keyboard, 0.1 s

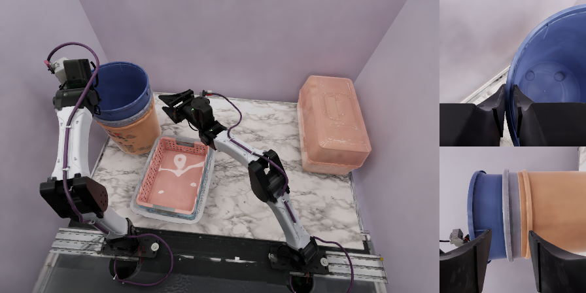R -195 667 625, -69 3 72, 2 100 -2, 52. L -456 610 561, -62 53 58, 67 -1 74, 12. Camera 939, 2 84 54, 100 -2 0

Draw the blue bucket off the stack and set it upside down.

R> x1 L> x12
